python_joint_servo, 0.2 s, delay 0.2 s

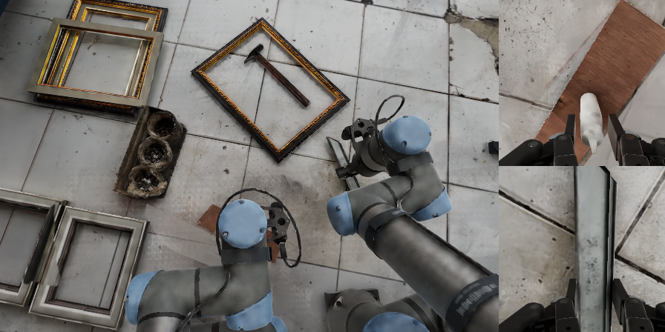R joints -76 -94 -140 -37 90 -1, 381 -245 25, 0 0 -100, 25 -97 0, 34. L joints -89 -67 -152 -51 90 87, 240 77 59, 0 0 -100, -100 -6 0, 32. Camera 207 88 830, 26 -6 -97, -7 -100 4
right.servo_j([-1.323, -1.633, -2.435, -0.646, 1.571, -0.020])
right.gripper.move(0.034)
left.servo_j([-1.556, -1.162, -2.655, -0.890, 1.564, 1.514])
left.gripper.move(0.032)

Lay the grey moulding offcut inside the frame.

right.servo_j([-1.259, -1.591, -2.247, -0.870, 1.577, -0.025])
right.gripper.move(0.000)
left.servo_j([-1.554, -1.029, -2.545, -1.127, 1.566, 1.515])
left.gripper.move(0.043)
